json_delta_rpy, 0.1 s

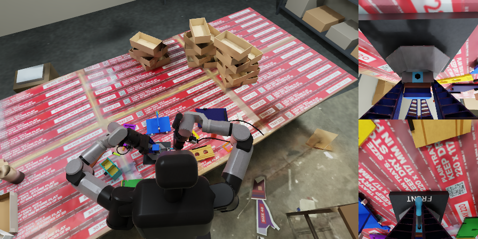R 354 -11 68, 0 22 -98, -100 4 1, 12. L 359 105 66, -4 -57 -82, 100 -5 -2, 48. Camera -200 -37 1220, 55 -1 -83, -6 -100 -3

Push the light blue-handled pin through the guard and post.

{"right": {"position": {"x": -0.2, "y": 1.3, "z": 0.3}, "grip": 0.00}, "left": {"grip": 0.05}}
